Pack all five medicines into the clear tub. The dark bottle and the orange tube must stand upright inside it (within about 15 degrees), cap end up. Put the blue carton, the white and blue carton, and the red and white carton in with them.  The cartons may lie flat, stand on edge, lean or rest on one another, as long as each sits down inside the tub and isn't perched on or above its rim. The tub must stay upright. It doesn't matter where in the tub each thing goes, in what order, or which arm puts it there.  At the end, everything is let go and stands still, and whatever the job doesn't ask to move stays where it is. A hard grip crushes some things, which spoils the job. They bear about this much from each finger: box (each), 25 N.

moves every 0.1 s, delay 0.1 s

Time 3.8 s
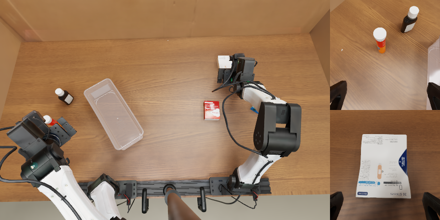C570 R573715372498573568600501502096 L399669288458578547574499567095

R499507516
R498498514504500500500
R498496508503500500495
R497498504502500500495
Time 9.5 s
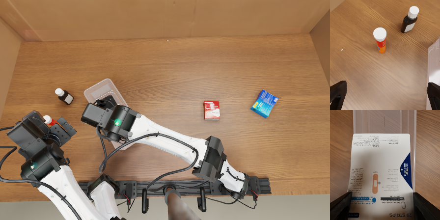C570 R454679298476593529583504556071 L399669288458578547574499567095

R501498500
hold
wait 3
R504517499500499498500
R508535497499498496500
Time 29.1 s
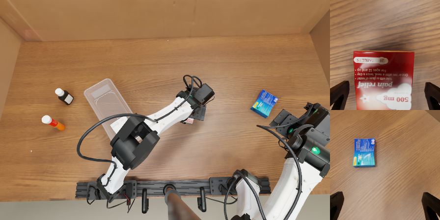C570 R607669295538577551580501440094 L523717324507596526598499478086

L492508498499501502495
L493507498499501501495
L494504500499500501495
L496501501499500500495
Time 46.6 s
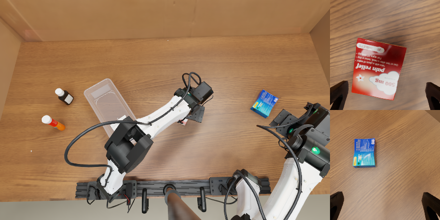C570 R607669295538577551580501440094 L520711320505598520597500476092

L506491503504497499500
L506491503504498500500
L506491503503499500500
L506491503503499499500
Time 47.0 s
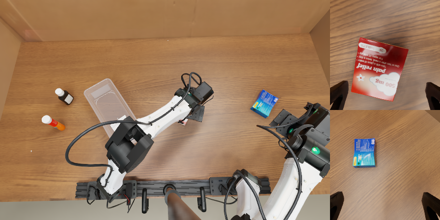C570 R607669295538577551580501440094 L520710321504597522598501478092

L504495501
L501498499
L501498500
hold
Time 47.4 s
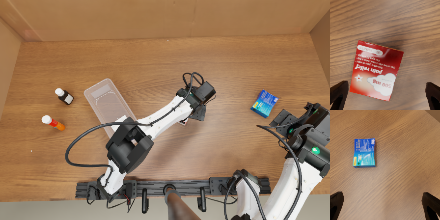C570 R607669295538577551580501440094 L521709321504597523598501479092

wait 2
L490498495500507500500
L480498489499514501500
L479498488499517500500
L487493492500517498500
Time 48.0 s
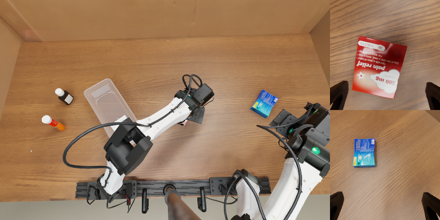C570 R607669295538577551580501440094 L518711318504597522595503470092

L492492497501511497500
L493494497500507498500
L494496498499504498500
L495496499499503498500
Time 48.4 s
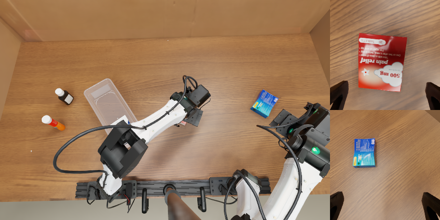C570 R607669295538577551580501440094 L518709318506597523593503462092

L494496499
L494496499
L496496500
L499497500
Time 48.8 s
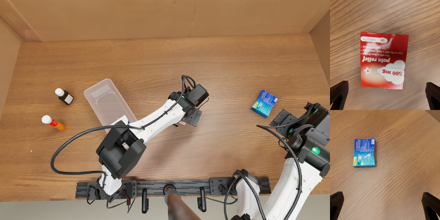C570 R607669295538577551580501440094 L516708318508597522592501461092

hold
hold
hold
hold
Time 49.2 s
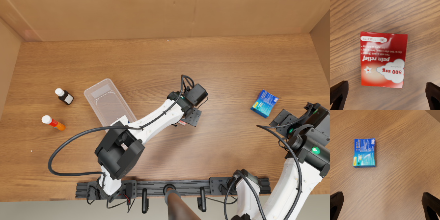C570 R607669295538577551580501440094 L516709318509597522592500460092

hold
L496515502500502501500
L492531504499504502500
L493535504498504502500
L497534504498503503500
L501530502497502503500
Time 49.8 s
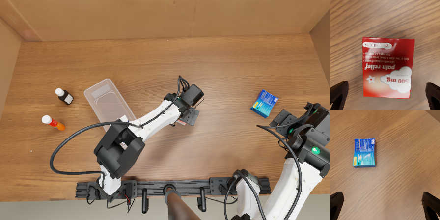C570 R607669295538577551580501440094 L516713321512596525591500458092

L500527499497502503500
L498521498497501503495
L497518497497501503495
L497517496496500503495
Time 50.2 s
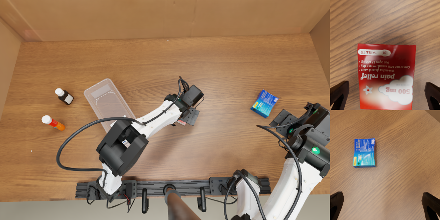C570 R607669295538577551580501440094 L516716321512596525590500457087

L497517496496500503495
L498517497497500503495
L498514497497500503495
L499508498498500502495
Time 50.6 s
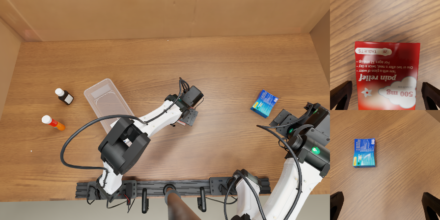C570 R607669295538577551580501440094 L516720320510597522590500457081

L500503499499500501495
hold
hold
hold
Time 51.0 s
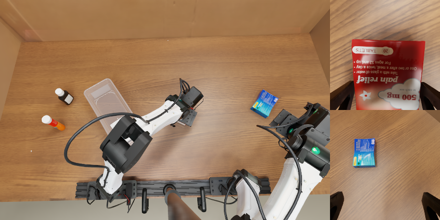C570 R607669295538577551580501440094 L516720320510597522590501457076

hold
L501498501
L501498502
L502498502
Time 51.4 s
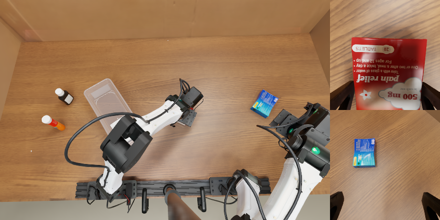C570 R607669295538577551580501440094 L515721320509597521590501457076

L502498502501500499495
L502498502501500499495
L502498502501500499495
L502499502501500499495
L501499502501500500495
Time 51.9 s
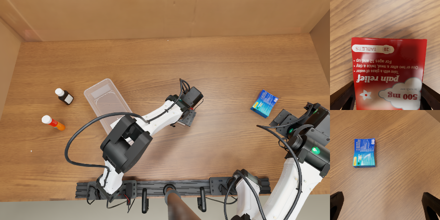C570 R607669295538577551580501440094 L515721320509597521590501457068

L501499501501500500495
L501499501501500500495
L501499501501500499495
hold
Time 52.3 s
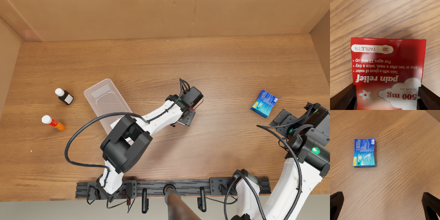C570 R607669295538577551580501440094 L516721320510597522590501457063

hold
L500471503501501499495
L501442508503502497508
L498419511503505495500
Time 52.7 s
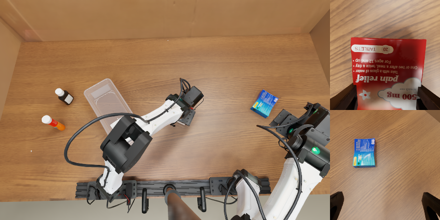C570 R607669295538577551580501440094 L515714320507598519590502456063

L493405513504507494500
L473417508501509495500
L456437502498511498500
L437462499497513499500
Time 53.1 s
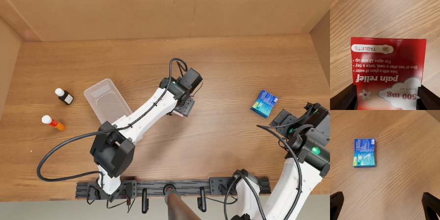C570 R607669295538577551580501440094 L506692322509598517588500452063

L430475501498515498500
L424483499498516498500
L423488495496518499500
L424491494496520499500
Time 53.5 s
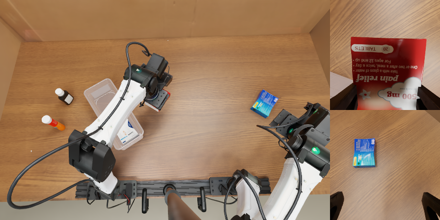C570 R607669295538577551580501440094 L480686325511599512584497445063

L426492494497521498500
L426491494497522498500
L427491494498522497500
L436496496499523497500
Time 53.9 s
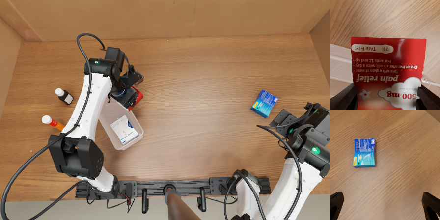C570 R607669295538577551580501440094 L452684324512599503576493436063

L443505496498525497500
L464515495497523497500
L479516498498521497500
L494509499500515497500
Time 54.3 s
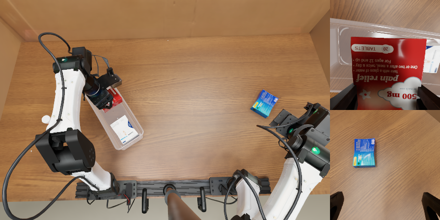C570 R607669295538577551580501440094 L436687324513599498562490422063

L500505498500509497500
L501503497500505498500
L502502497499502498500
L502502497
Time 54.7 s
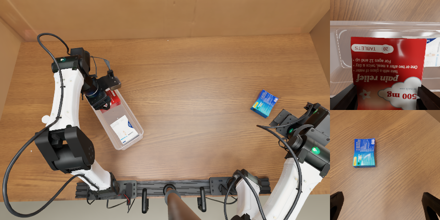C570 R607669295538577551580501440094 L436688324514599498557490418063

L502502497
L501502497
L501502497
L501503497
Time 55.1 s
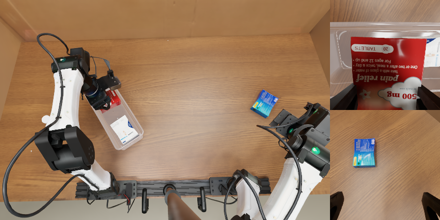C570 R607669295538577551580501440094 L436687324515599498557490418063

L501503498
L501502498
hold
hold
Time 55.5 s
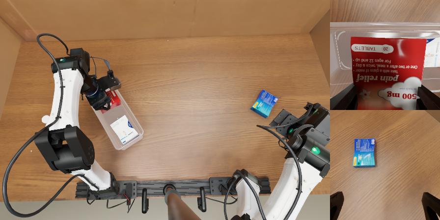C570 R607669295538577551580501440094 L436689323515599497557489418063

L500517495498500500500
L501533491497499499500
L501542491497499499500
L500542494
L500540498
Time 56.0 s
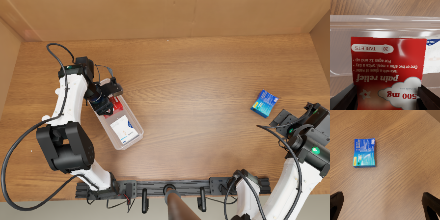C570 R607669295538577551580501440094 L436703321516599495557487419063

L500541499
L499535501500499501500
L499529503501499501500
L499517504
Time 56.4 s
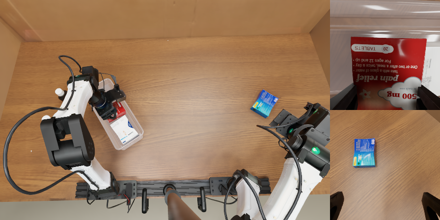C570 R607669295538577551580501440094 L436714321516599496557487419063

L498509503502500501500
L498503503
L499500502
L499499502
